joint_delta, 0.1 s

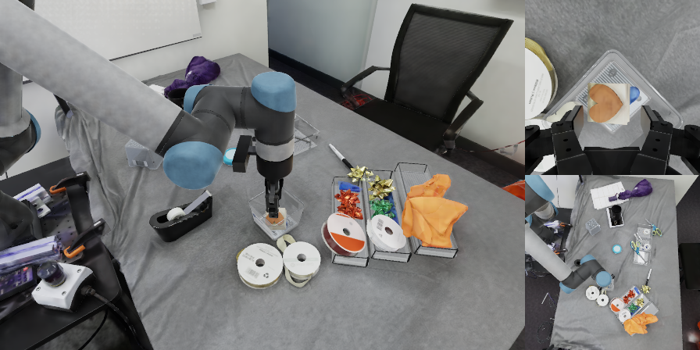R joints -223 -56 95 -128 -90 -181, 560 -338 82, -1 1 -100, 67 74 0, 55. Camera 286 -715 599, 40 62 -68, 82 -57 -4

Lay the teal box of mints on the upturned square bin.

R500481485532500500515
